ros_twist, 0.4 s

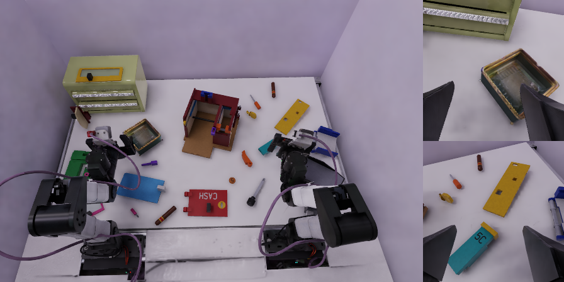R 341 -319 120, 97 -24 -9, -25 -96 -8, 87. L 368 316 107, 99 2 -12, 3 -99 13, 87. Camera -156 -6 958, 51 -3 -86, -4 -100 1

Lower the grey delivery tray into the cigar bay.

right_twist: {linear: {x: -0.019, y: 0.001, z: 0.010}, angular: {x: -0.10, y: 0.31, z: 0.06}}
right_gripper: {position: 0.087}
left_twist: {linear: {x: -0.009, y: -0.005, z: 0.035}, angular: {x: 0.06, y: 0.08, z: -0.04}}
left_gripper: {position: 0.087}
